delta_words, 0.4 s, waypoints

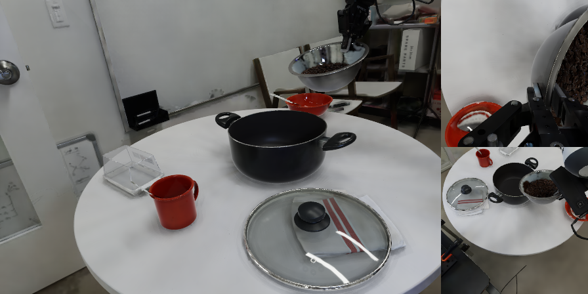R 332 148 860, -28 94 -20, -79 -35 -51, 13. Camera 398, -5 42 90, 99 12 0

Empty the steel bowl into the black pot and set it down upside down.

R left 66 up 39 near 49 tipaway 16 tipright 23 close 13
